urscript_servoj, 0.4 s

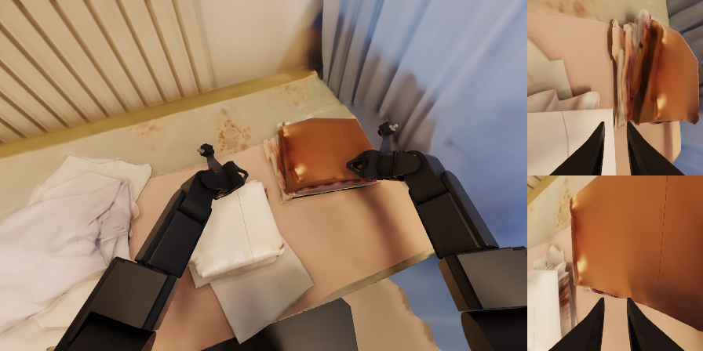R joints -10 20 7 -79 -50 8 57, 568 -218 166, 48 49 -72, 15 -86 -48, 21. L joints 8 -9 -19 81 56 17 -40, 558 90 134, 56 -49 -66, 13 -74 66, 21. Torso joints 60. Base. Camera 218 26 710, 51 0 -86, -1 -100 -1
servoj([-0.1733, 0.3476, 0.1210, -1.3726, -0.8659, 0.1415, 0.9925]) # right
rq_move(200) # right
servoj([0.1341, -0.1525, -0.3300, 1.4151, 0.9820, 0.2961, -0.7011]) # left
rq_move(202) # left
set_torso([0.060])
set_base([0.000, 0.000, 0.0000])

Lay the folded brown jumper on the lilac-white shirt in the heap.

servoj([-0.2316, 0.3879, 0.0992, -1.2577, -0.8839, 0.2033, 0.9540]) # right
rq_move(199) # right
servoj([0.2349, -0.0835, -0.3567, 1.2841, 0.9694, 0.2821, -0.6621]) # left
rq_move(198) # left
set_base([0.000, 0.000, -0.0009])
